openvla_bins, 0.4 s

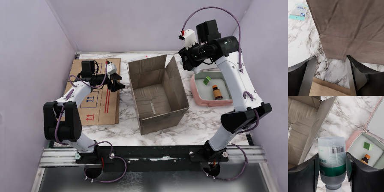R 216 -160 728, -27 -10 96, 79 -60 15, 45. L -127 -80 842, 90 -13 41, 34 80 -49, 59. Camera 854, 0 -49 -87

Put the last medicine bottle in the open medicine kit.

158 132 149 128 125 114 0 129 139 128 156 125 133 202
